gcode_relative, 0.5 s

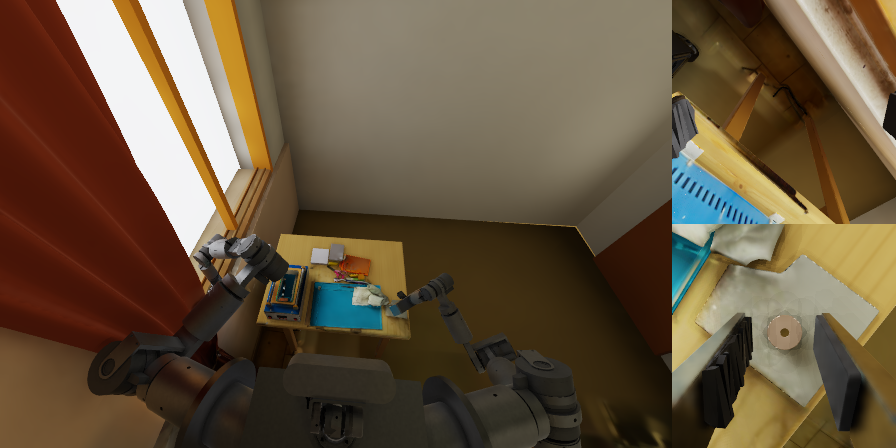R 462 -268 56, 24 17 -95, 58 -82 0, 31. L 415 533 131, 1 -1 -100, 65 76 0, 96. Camera -103 4 1277, 65 4 -76, 8 -100 1

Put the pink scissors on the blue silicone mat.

T1 G91 G1 X0.2 Y-0.8 Z16.5 A0.0 B0.0 C0.0 S30.1
